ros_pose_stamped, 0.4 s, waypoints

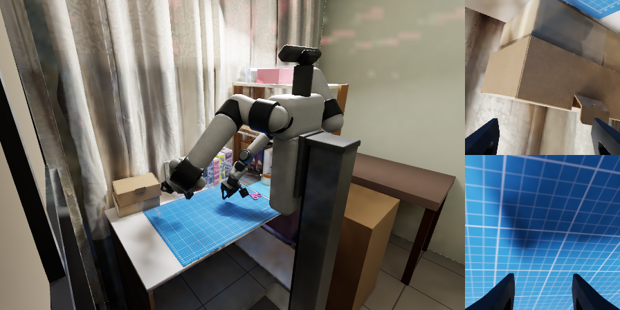R 395 -16 45, 28 20 -94, -19 97 15, 37. L 516 260 160, 79 24 -57, -42 88 -21, 61. Camera -440 664 679, 71 -62 -34, -66 -76 0
right_pose: {position: {x: 0.3954, y: -0.0162, z: 0.0454}, orientation: {x: -0.082, y: 0.982, z: 0.087, w: 0.149}}
right_gripper: {position: 0.0372}
left_pose: {position: {x: 0.5163, y: 0.2598, z: 0.1601}, orientation: {x: -0.240, y: 0.852, z: 0.010, w: 0.465}}
left_gripper: {position: 0.0609}

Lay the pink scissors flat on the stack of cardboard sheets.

right_pose: {position: {x: 0.3860, y: -0.1821, z: 0.0791}, orientation: {x: -0.178, y: 0.983, z: 0.008, w: 0.035}}
right_gripper: {position: 0.0377}
left_pose: {position: {x: 0.5163, y: 0.2599, z: 0.1601}, orientation: {x: -0.240, y: 0.852, z: 0.010, w: 0.465}}
